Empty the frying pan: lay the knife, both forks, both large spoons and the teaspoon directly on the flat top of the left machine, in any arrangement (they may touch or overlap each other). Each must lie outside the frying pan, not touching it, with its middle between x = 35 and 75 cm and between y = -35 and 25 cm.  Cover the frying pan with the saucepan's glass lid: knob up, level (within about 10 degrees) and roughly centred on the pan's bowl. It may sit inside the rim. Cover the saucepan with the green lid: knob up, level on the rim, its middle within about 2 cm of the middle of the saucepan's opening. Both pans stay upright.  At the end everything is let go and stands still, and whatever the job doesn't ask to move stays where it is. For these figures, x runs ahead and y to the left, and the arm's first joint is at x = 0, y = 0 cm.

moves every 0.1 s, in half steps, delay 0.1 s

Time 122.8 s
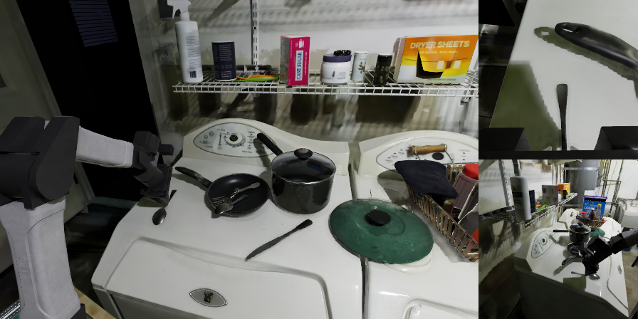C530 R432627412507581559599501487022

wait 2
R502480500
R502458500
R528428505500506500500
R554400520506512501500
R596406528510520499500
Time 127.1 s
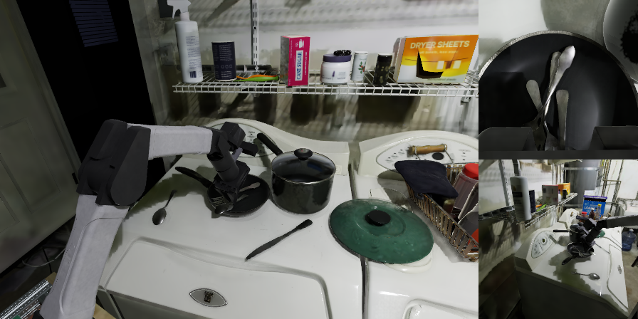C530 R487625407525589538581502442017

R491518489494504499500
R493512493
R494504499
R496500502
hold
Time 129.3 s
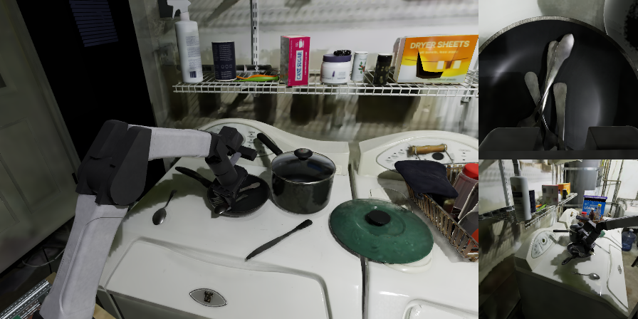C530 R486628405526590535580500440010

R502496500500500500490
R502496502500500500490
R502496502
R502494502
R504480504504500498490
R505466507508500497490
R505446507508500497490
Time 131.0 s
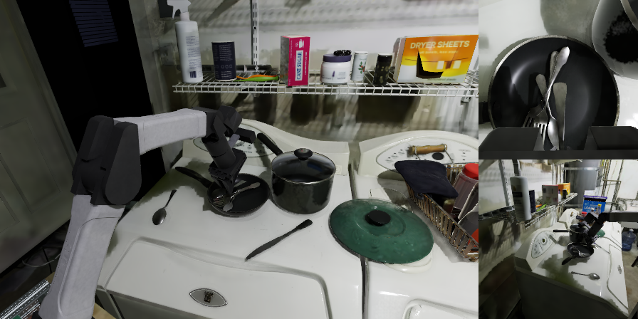C530 R485613404525591534580500440010

R505466507509500495490
R505468507509500495490
R505472507506500497490
R503484506
R502494502
R498504498
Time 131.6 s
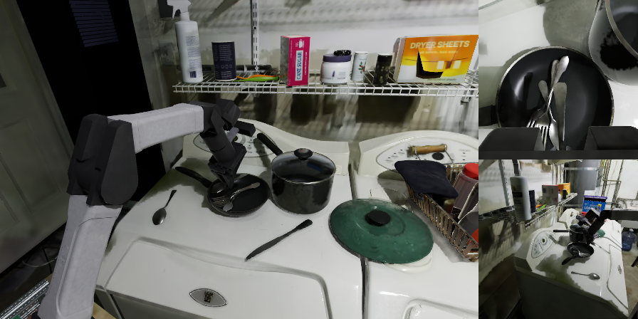C530 R486608405527589537580501440010

R498506498
R498506498
R498506498
R500506498
R500506498
R500506498
R500506498
R500506498
R500506498
R498504500
R498504500
R500504500
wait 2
R478504496502494498490
R457504492504486498490
R414502479508474497490
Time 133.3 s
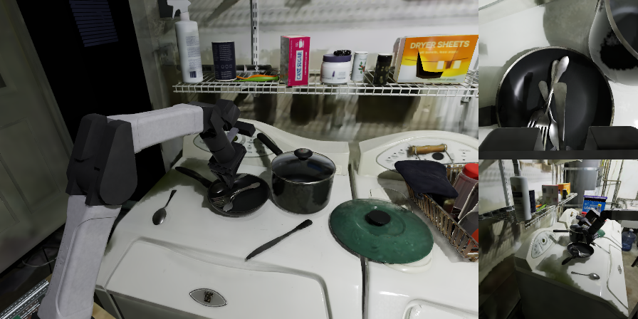C530 R485609405527588538580501440010

R384494478513462495490
R361496480515454493490
R359506484515450493490
R361530488513450495490
R364550490511450495490
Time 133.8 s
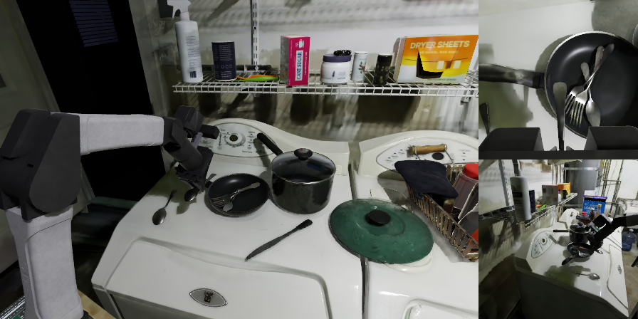C530 R462609402521582553592501460010

R392578493506458497490
R416598492502466498490
R455596489498480500490
R478592484494488499490
R487572487492492501490
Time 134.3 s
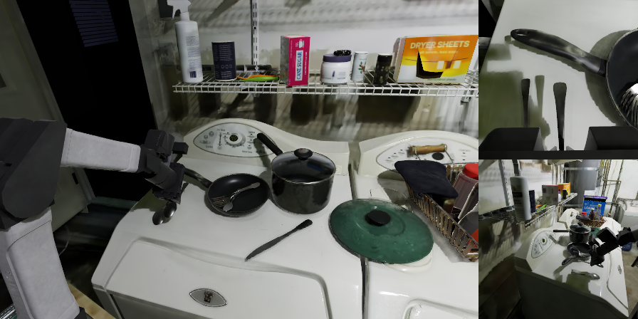C530 R446621404512576564598501481010

R488560481488494501490
R488544483490494501514
R489534485492494501512
R489524485492494501511
R487516485492494501500
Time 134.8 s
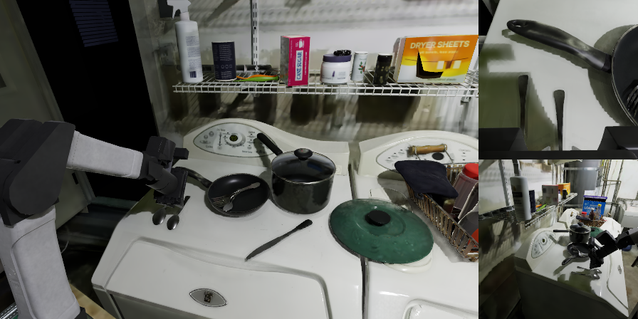C530 R446625404511577563598501481023

R489514487492496501500
R491512489494496501500
R493510493
R492510495
R492508495
R492508495
R495510493
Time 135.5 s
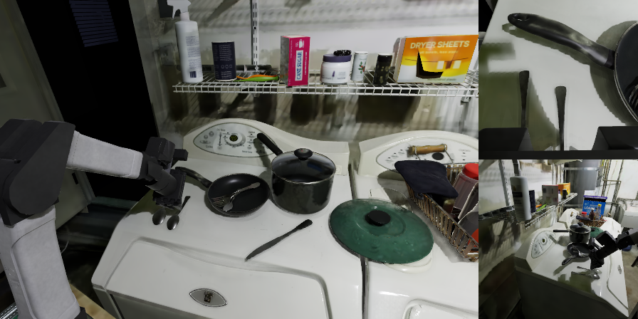C530 R445625403511578562598501482020

R496508496
R496508496
R498508496
R498508496
R498508496
R498508496
R498506496
R500506496
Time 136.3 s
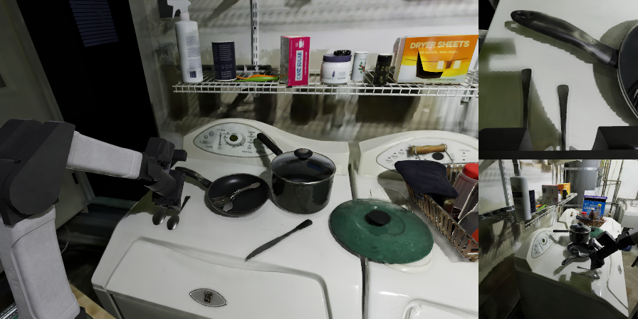C530 R444626402510578561599501484020

R500502498
hold
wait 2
R502478500
R502458498
R527430509504514498500
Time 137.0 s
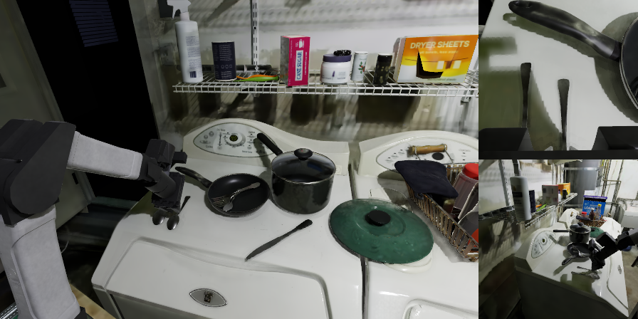C530 R443628400509581558599501484020

R553396531512524497500
R581390550519538494500
R606406549519550492500
R615434540513556493500
R615458534504558496500
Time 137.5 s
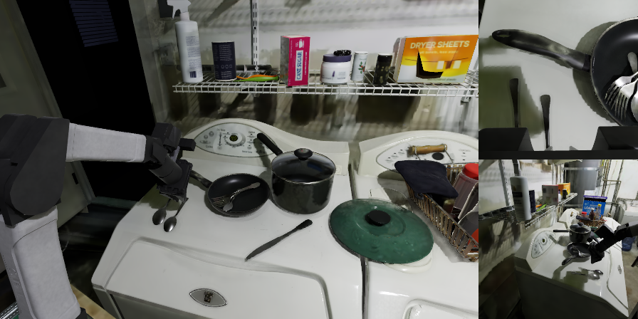C530 R451617403516581556596502471020

R617470536502558498500
R620466542506560497500
R626464549509560495500
R626464551509560493500
R626468551507558493500
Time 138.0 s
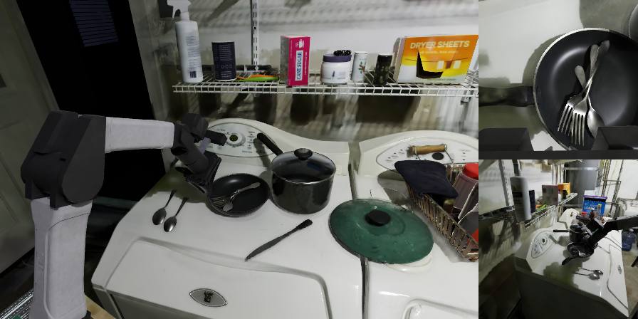C530 R470616409531584545582501442020

R622470548507558493500
R608472543509550493500
R593470536511544491500
R566470521511532491500
R545470513511522491500
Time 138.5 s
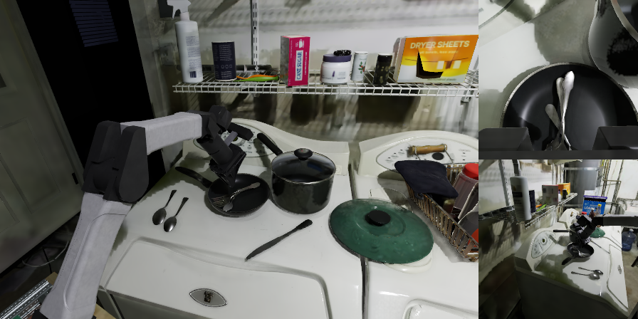C530 R487616418541585533564499423020

R534472505509516493500
R530474503507512493500
R530476503507512493500
R528478503507510495500
R524482502505508494500
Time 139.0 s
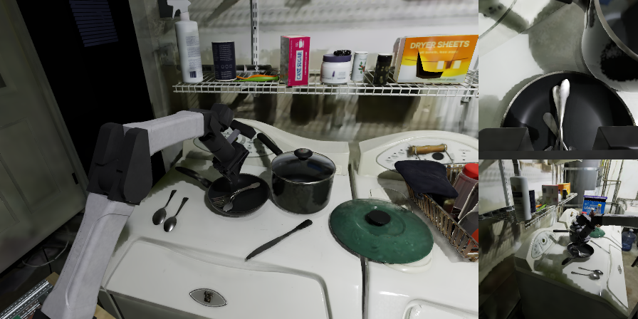C530 R489614419544583533560499420020

R516488500502506496500
R508498499
hold
hold
hold
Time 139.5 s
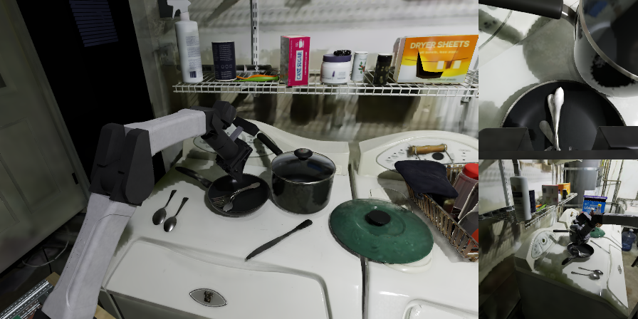C530 R492613419547582532557499418020

hold
R500496502
hold
hold
hold
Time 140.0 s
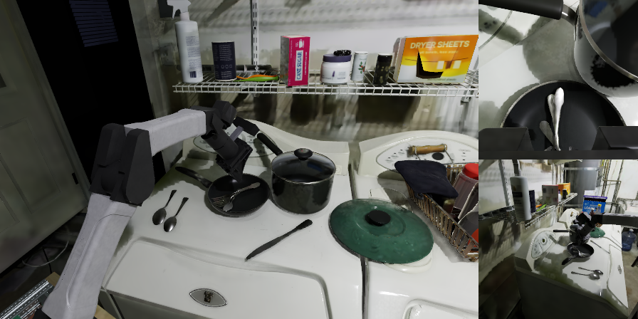C530 R492612419547582533557499418020

hold
R505518509502500500500
R512534517504500498500
R518560524
R516584518
R508590503493500505500
R497588490489500509500
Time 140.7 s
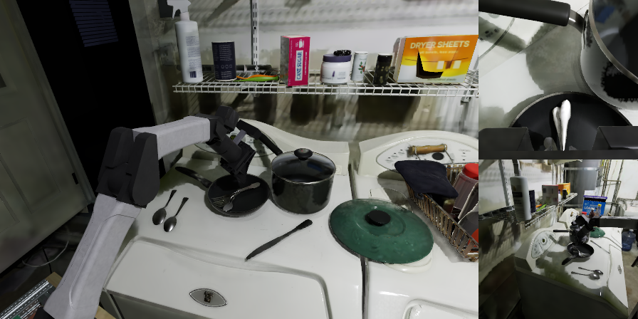C530 R496618424549579536557502418020

R491562485489498507500
R493538491493498505500
R493524493
R495520493
R495520493
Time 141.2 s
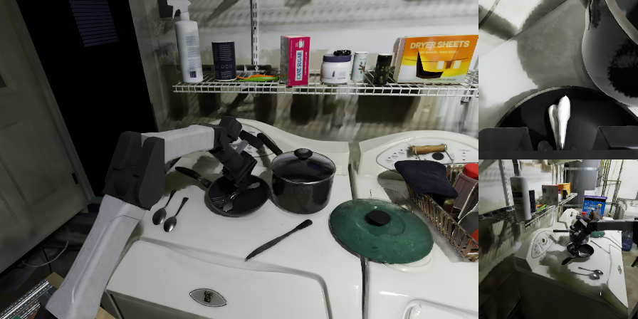C530 R496625423548581533557500418020

R493520493
R495520493
R495516493
R496506498
hold
hold
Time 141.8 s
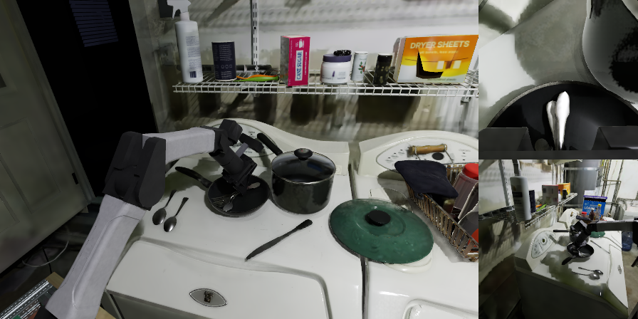C530 R495628422547583532557500418020

hold
R500498502500500500480
R500498502500500498480
R500498502500500498493
R500498500500500498495
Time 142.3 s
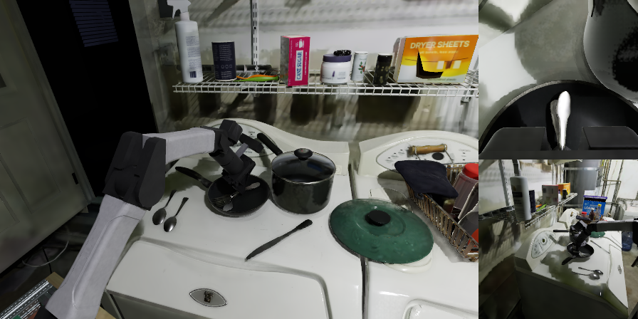C530 R495628422546583532557500418005

R500498500500500498495
R500500498500500500495
R500498498
hold
R502474500502500496495
R504452502507500495495
R504436502507500495495
R504420502507500495495
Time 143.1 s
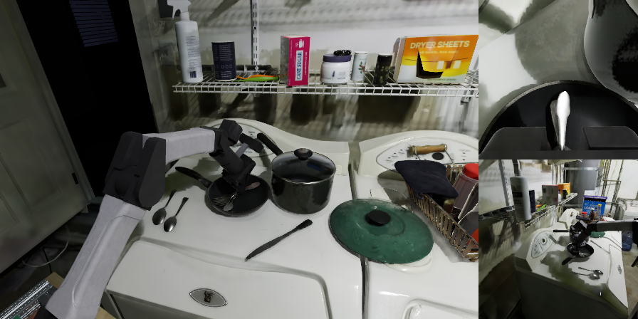C530 R495628423546582533557500418005

R504402504509500495495
R507384511513500491495
R509378515517500490495
R505380511515500489495
R505392509515500489495
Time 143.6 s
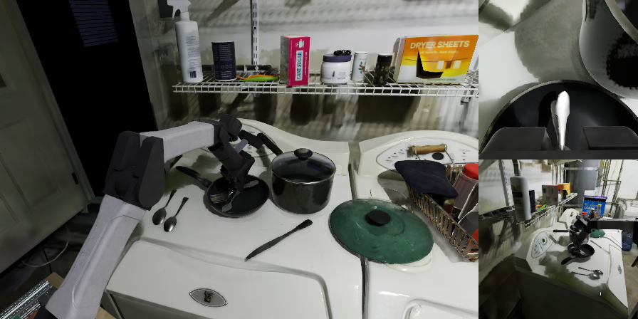C530 R494624420545585529557498418005

R509398515519500488495
R510404517519500488495
R509410515517500490495
R509414515517500490495
R509416515517500490495
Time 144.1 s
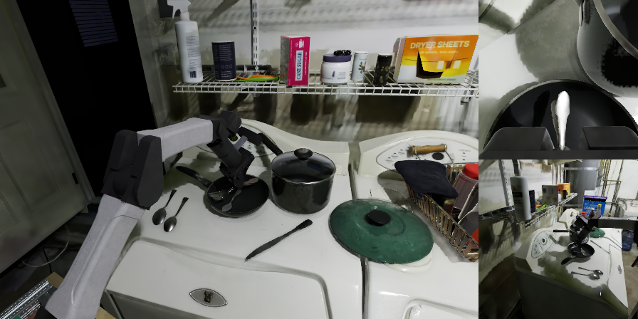C530 R493621420545584529557498418005

R509422515515500489495
R507440513511500491495
R504472504504500496495
R498504498
R496524496494500503495
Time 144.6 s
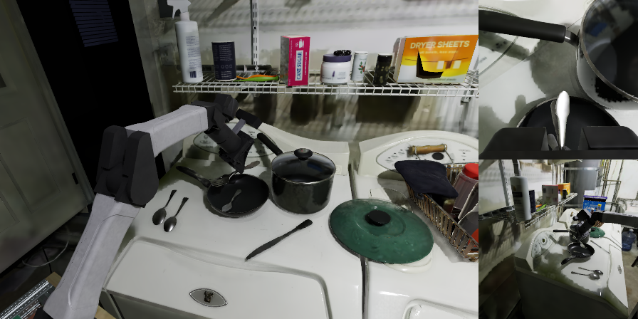C530 R495608422549579537557503418005

R498522498
R498522500
R498522500
R498520500
R500520500
R500520500
R498520500
R498516500
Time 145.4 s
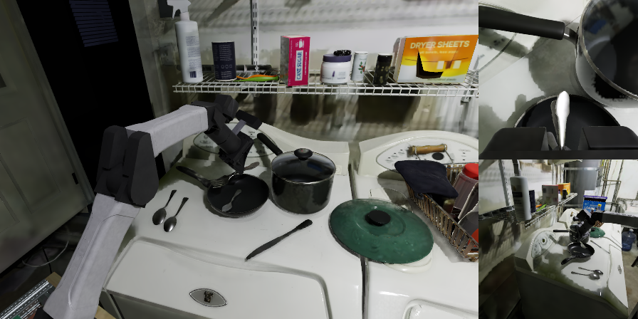C530 R495608422549579536557502418005

R500510500
R500506498
hold
hold
hold
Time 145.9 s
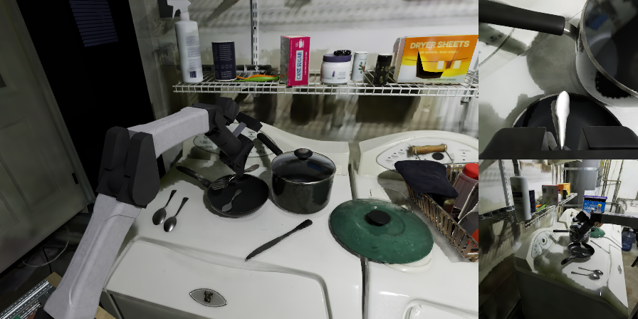C530 R495610422548580535557502418005

R500500480
R502500458
R502496420498502502495
R511464395502504500495
R522436382508506497495
R526430378510504497495
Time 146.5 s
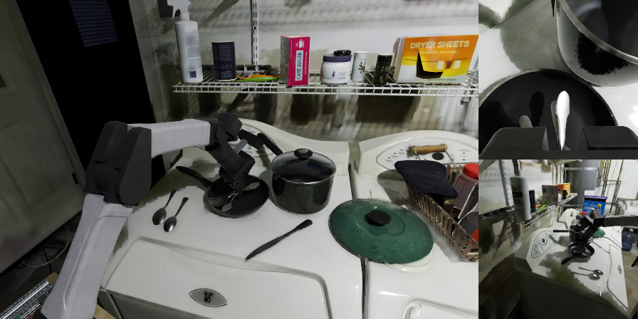C530 R495619409546584528555497417005

R536448383508502499495
R545472388506500503495
R562496402504500504495
R571510411502500504495
R557534450
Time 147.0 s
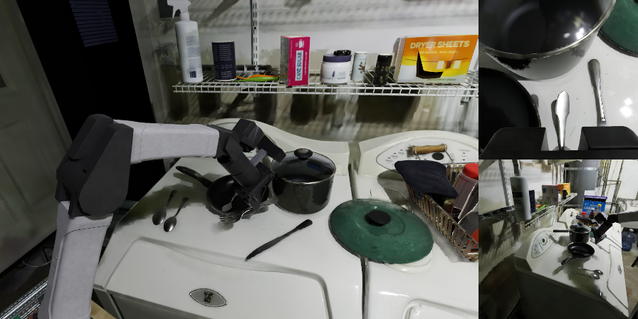C530 R507615385548584525549498413005

R538566482504494502495
R506586497501492506495
R488598499497492512495
R480568496497492510495
R486532501501494506495
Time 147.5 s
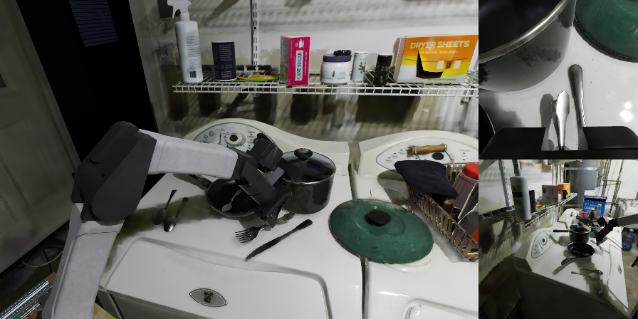C530 R515626380549583526548498413005

R490508503504494504523
R491502505504496502523
R492492503504496502519
R492484503
R492484501
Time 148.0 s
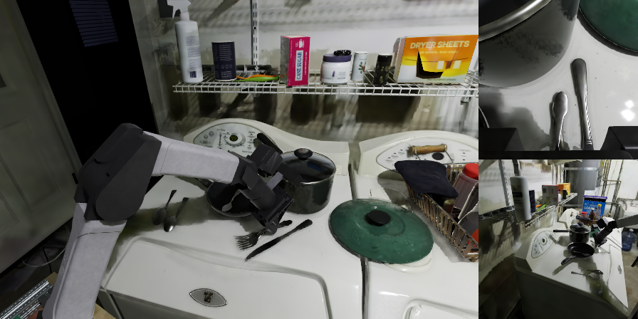C530 R514628380548584526549499413028

R494484501
R496482504
R496482504
R496482504
R496482504
R498482504
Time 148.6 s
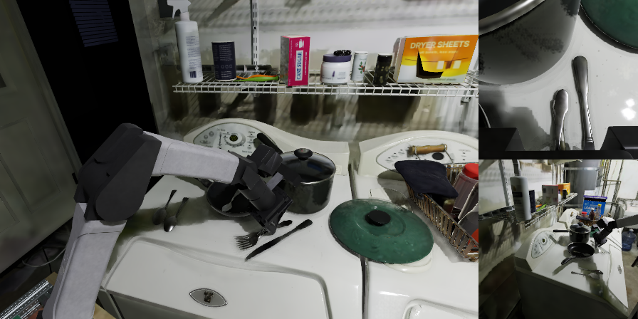C530 R514629380547584526550499413028

R500482502
R502482502
R502482502
R502486502
R502492500
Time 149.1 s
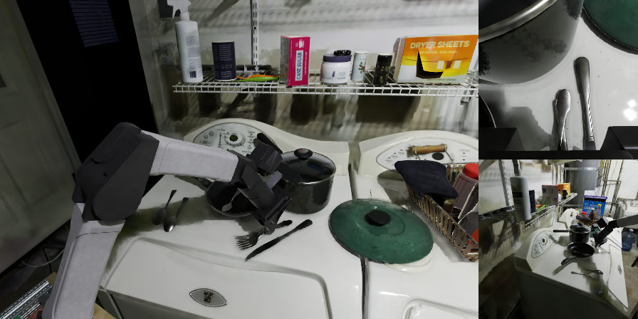C530 R513627381546584528551500414028

hold
hold
hold
R500478500
R500456500
R496418518500492498500
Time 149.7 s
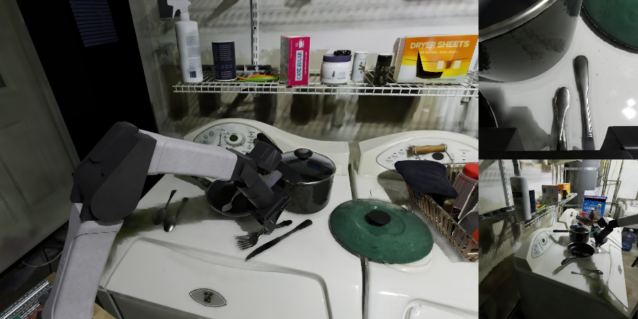C530 R512627380545586526551500414028

R494386540505484494500
R477404566505470494500
R455440588504458496500
R434482594500450502500
R427506589495448506500
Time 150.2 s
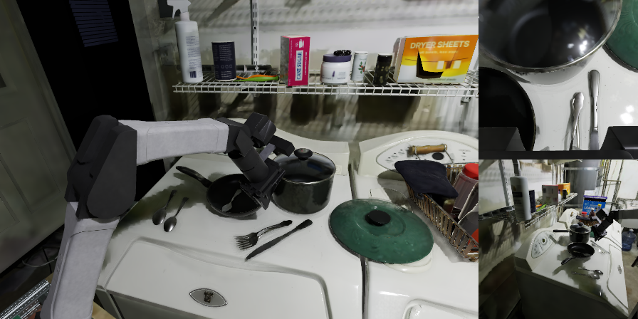C530 R507610387541585532563499422028

R433518588493448507500
R437530588491448507500
R435544584487450509500
R436548580487450509500
R447544569489458507500
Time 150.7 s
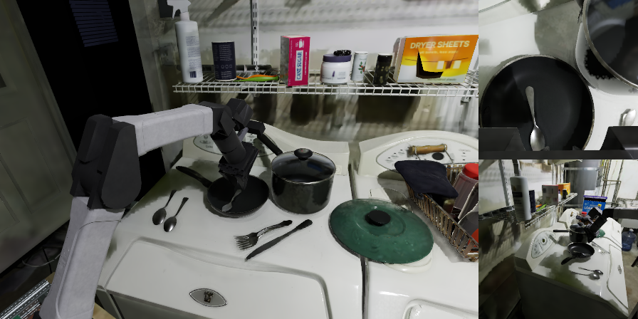C530 R492607403526587541585500447028

R458538560491464505500
R478536538493478505500
R492538523496488504500
R499540512494494503500
R499542508494496503500
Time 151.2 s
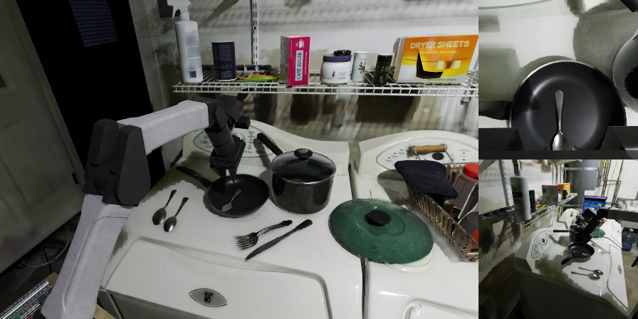C530 R486607411517588543593500463028

R499542508494498503500
R499542508493498505500
R499538508496500504500
R497524506
R498506504
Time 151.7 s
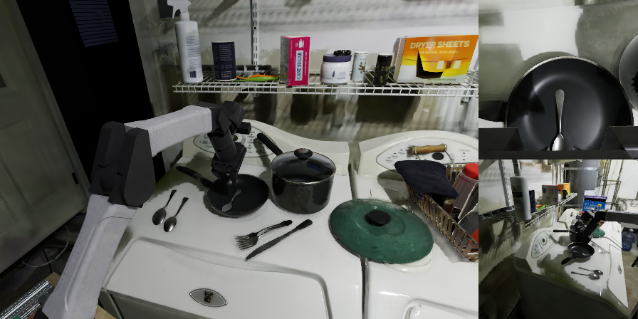C530 R486612412516590541593501463028

hold
hold
hold
hold
hold
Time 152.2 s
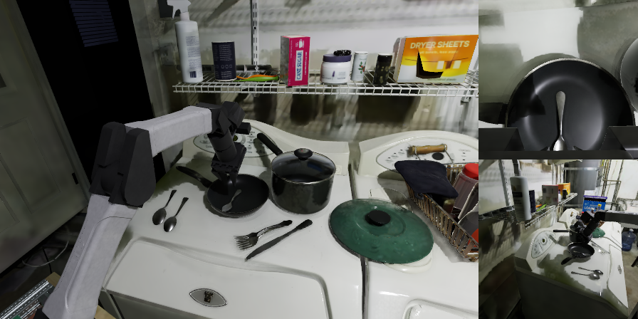C530 R486612413516590542593500464028

R498502496
R503522506
R508542517502500498500
R510570521
R507602513
R498604500489500507500
R495594489485502511500
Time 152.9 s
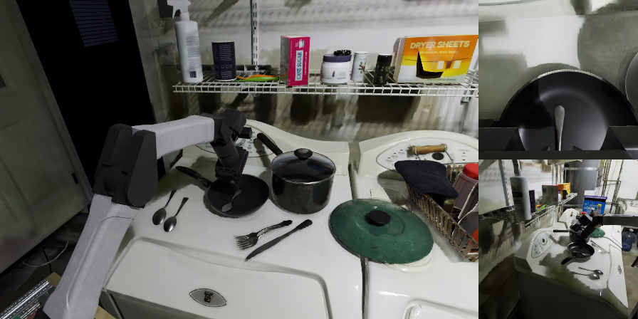C530 R488620417518587546593500464028

R495556489489502507500
R498526496494500503500
R498510498
R500508498
R500508498
R500508498
R500508498
R500506498
R500504498
R500504498
R500504498
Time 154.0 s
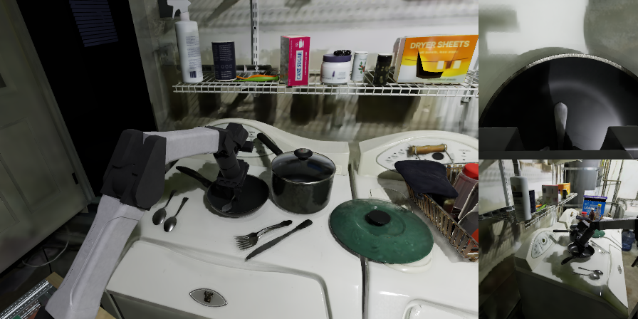C530 R488629416515590541593501464028

R500504498
R500504498
R500504500
R500504500
R500504498
R500504498
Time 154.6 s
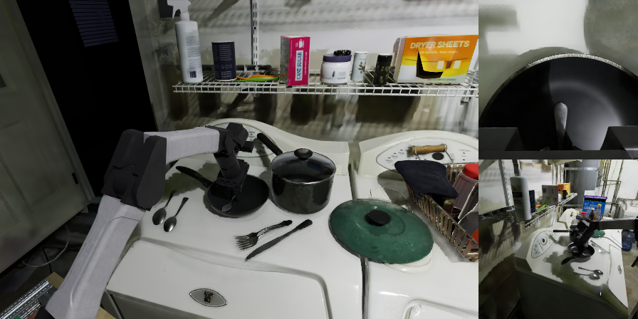C530 R488629416515590541593501464028

R500504498
R500504498
R500504498
R500504498
R500504498
R500504498
R500504498
R500504498
R500504498500502500472
R500504498500502500472
R502504496498502500486
R505504494
R505504494
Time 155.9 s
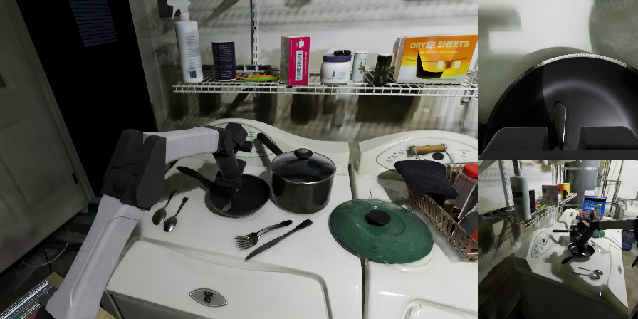C530 R486629417514590541594502465005

R505504494
R505502494
R505502494
R506486499502502496496
R508470501505502494496
R508450499505502494496
R508430499505502494496
R506406497505502494496
R512386505511502493496
R517382514515502489496
R515388516515502489496
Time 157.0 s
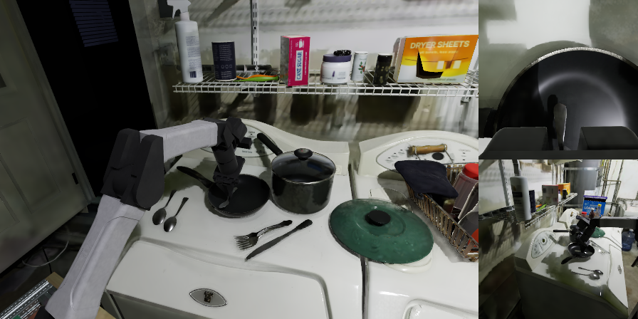C530 R485622414512592538593503465005

R513412513515500489496
R515432514513502491496
R511446511511502491496
R513446511513502491496
R513450511513502491496
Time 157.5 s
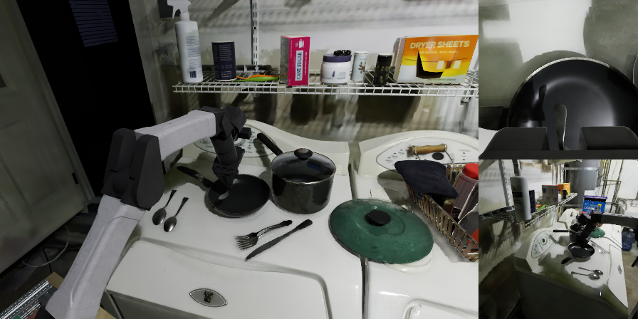C530 R485617415512591538593502465005

R513450511513502493496
R509452509511500493496
R507454509511500493496
R504464502507500495496
R504468502506500497496
